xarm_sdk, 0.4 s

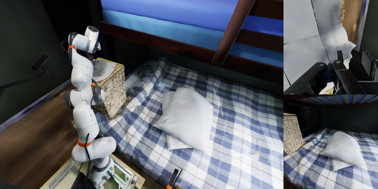R 481 582 628, -7 55 -83, -14 82 56, 36. Camera -107 -417 1258, 58 38 -72, 56 -83 0
arm.set_servo_cartesian([481.0, 581.6, 628.3, 146.0, 1.3, -170.9])
arm.set_gripper_position(341)

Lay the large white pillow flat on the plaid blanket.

arm.set_servo_cartesian([478.7, 582.2, 628.4, 145.5, 1.2, -170.9])
arm.set_gripper_position(433)
